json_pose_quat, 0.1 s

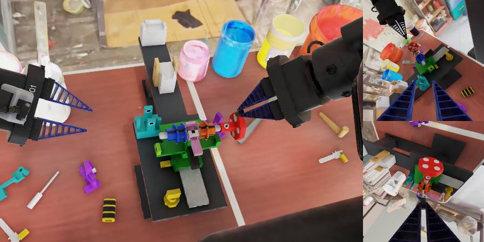R 347 -90 323, 27 47 -84, -92 -14 -38, 10. L 372 196 342, -20 -89 -42, -72 42 -55, 33. Camera 38 198 856, 49 -26 -83, -28 -95 14
{"right": {"position": [0.347, -0.090, 0.323], "rotation": [0.280, -0.753, 0.594, 0.040], "gripper": 0.010}, "left": {"position": [0.372, 0.196, 0.342], "rotation": [0.290, 0.288, -0.791, 0.454], "gripper": 0.033}}

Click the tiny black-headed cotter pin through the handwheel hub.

{"right": {"position": [0.351, -0.086, 0.303], "rotation": [0.275, -0.706, 0.649, 0.070], "gripper": 0.000}, "left": {"position": [0.372, 0.197, 0.342], "rotation": [0.290, 0.288, -0.792, 0.454], "gripper": 0.032}}
